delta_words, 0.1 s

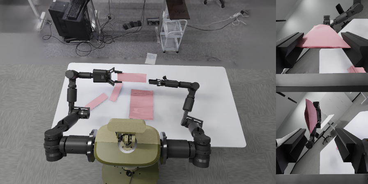R 112 1044 633, -100 -3 8, 4 74 67, 48. L -103 1008 647, 100 1 -4, -3 71 -71, 58. Camera 1379, 2 89 46, 100 -2 0

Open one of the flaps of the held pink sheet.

R left 2 up 4 near 8 tipaway 4 cw 5 tipleft 3 close 43 L right 0 close 2
